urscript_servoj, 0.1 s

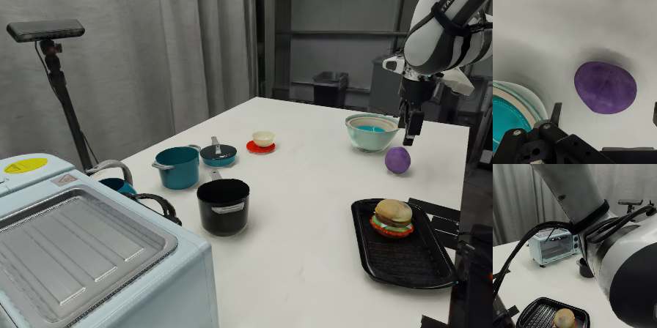R joints -51 12 5 -134 -10 154 -57, 382 -398 104, 4 -15 -99, -33 93 -15, 87. Camera 294 501 445, 49 -74 -45, -84 -54 -3
servoj([-0.8866, 0.2174, 0.0905, -2.3413, -0.1662, 2.6957, -0.9883])
rq_move(1)

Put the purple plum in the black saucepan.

servoj([-0.8500, 0.3435, 0.0487, -2.3275, -0.2409, 2.8213, -0.9108])
rq_move(0)
